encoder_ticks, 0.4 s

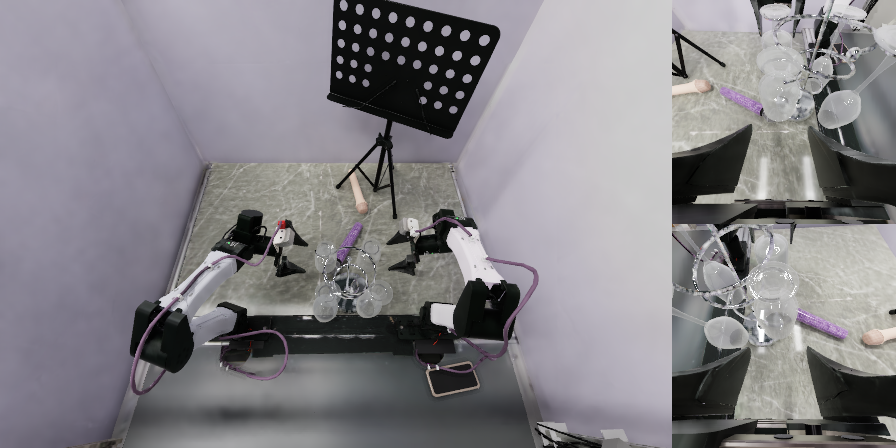R joints -6 72 51 -75 -70 -95, 187 -178 185, 5 94 -35, 100 -5 -1, 84. L joints -20 62 37 -19 67 39, 180 91 189, -3 -96 -27, -100 2 2, 84. Camera -187 9 969, 53 -2 -85, -1 -100 2
1985,2867,2623,1200,1252,968,84,1826,2749,2468,1832,2813,2495,84

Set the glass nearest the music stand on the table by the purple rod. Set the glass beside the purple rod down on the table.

2158,2756,2479,1654,1289,1425,84,1670,2816,2397,2141,2674,2304,84
